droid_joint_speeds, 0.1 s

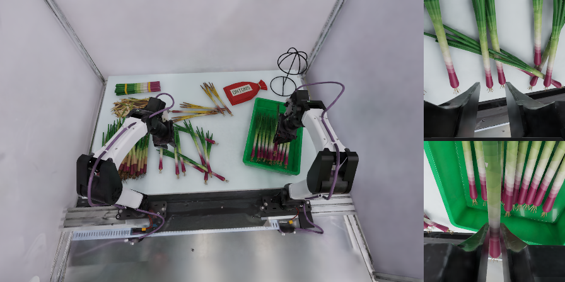R joints -4 83 66 -63 -13 13, 248 -278 128, 18 21 -96, -26 -93 -25, 13. L joints -19 85 65 -55 8 -23, 251 181 120, 20 -22 -95, 4 -97 23, 34. Camera -169 13 963, 45 -1 -89, -5 -100 -1

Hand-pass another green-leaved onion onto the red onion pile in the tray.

[0.04, 0.11, -0.18, 0.20, 0.54, 0.08, 0.87, 0.04, -0.07, -0.28, 0.04, -0.40, 0.10, 0.61]
